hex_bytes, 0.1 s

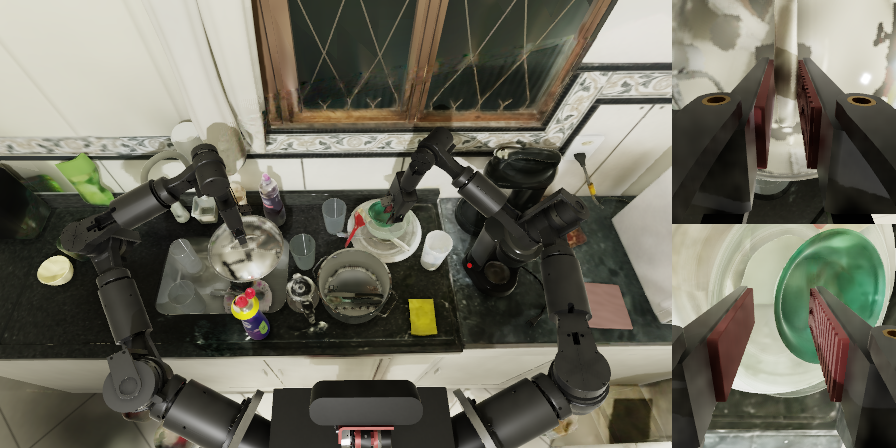R 162 1061 672, -11 98 17, -18 -19 97, 32. L -292 978 546, -1 100 0, 44 0 -90, 12. Camera 1227, -1 86 52, 100 1 0

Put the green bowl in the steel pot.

7F08028458008008009A2800800800800800800FFF
